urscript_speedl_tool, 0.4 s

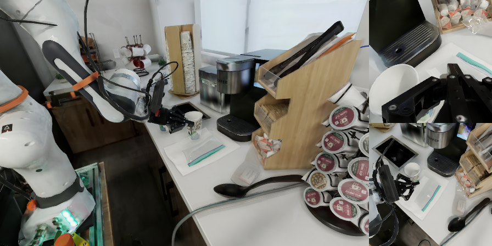R -8 351 618, 88 45 11, -6 34 -94, 3. Camera 477, -5 49 87, 100 9 0

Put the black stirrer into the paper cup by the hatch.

speedl(in_tool([0.106, -0.074, -0.096, 0.00, 0.10, -0.66]), a=5)
rq_move(255)
